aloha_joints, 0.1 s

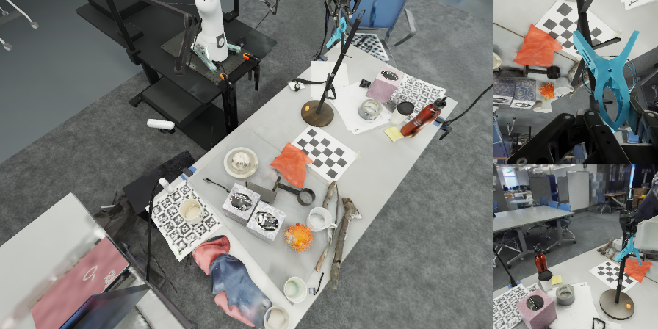R joints 41 -3 -14 -121 -52 123 108, 586 150 431, 51 -47 -72, 75 66 10, 32. Camera 896 -793 1028, -29 35 -89, 76 64 0
[0.719, -0.047, -0.239, -2.109, -0.901, 2.147, 1.877, 0.37]

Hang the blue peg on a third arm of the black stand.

[0.720, -0.039, -0.240, -2.097, -0.904, 2.143, 1.871, 0.00]
